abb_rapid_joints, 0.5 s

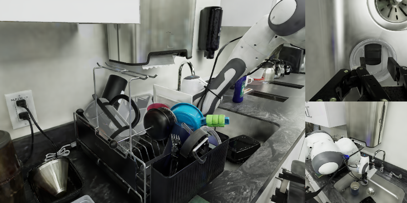R joints -42 63 21 -92 -41 150 -77, 619 -240 52, 5 -4 -100, -98 17 -6, 41. Camera 244 572 594, 54 -77 -34, -82 -58 0
MoveAbsJ [-42.1,62.7,21.4,-92.3,-41.2,150.1,-77.1], vmax, fine, tool0;
g_MoveTo 40.9;

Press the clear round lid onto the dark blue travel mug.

MoveAbsJ [-40.8,63.6,20.5,-91.0,-41.8,149.6,-76.9], vmax, fine, tool0;
g_MoveTo 41.4;
